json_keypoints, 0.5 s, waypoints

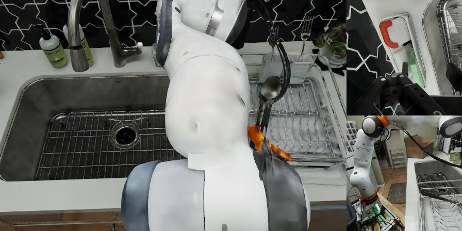R 522 -558 178, 35 -17 -92, -38 88 -30, 58. Camera 138 -32 778, 37 -38 -85, -74 -67 -2
{"arm": {"points": [479.9, -537.7, 288.4, 536.8, -592.3, 189.9, 507.3, -523.6, 166.0]}}

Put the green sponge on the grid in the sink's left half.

{"arm": {"points": [598.2, -521.5, 272.5, 640.8, -571.7, 163.0, 585.2, -505.7, 146.3]}}
